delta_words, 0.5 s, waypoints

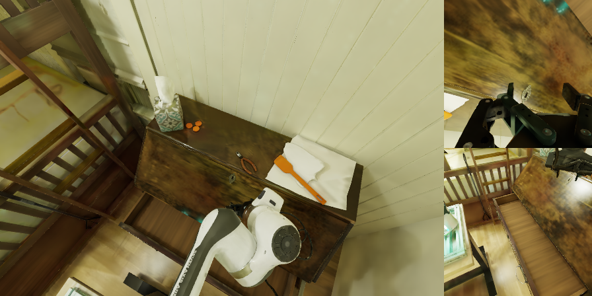R 75 724 184, -15 88 45, -98 -6 -21, 75. Camera 1021, 0 86 51, 100 0 0

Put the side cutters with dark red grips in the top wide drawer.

R right 27 up 44 away 155 tipaway 10 ccw 7 tipright 1 close 1
